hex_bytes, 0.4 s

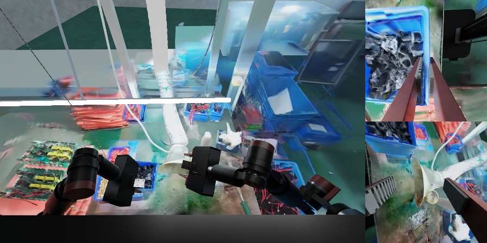R 9 553 237, -49 75 44, 24 -38 90, 70. L -173 612 163, 19 98 1, -2 1 -100, 7. Base. Camera 817, 0 77 64, 100 0 0

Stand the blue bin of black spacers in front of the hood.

800800800800800800000A368C8C557D8975918FFF800800800
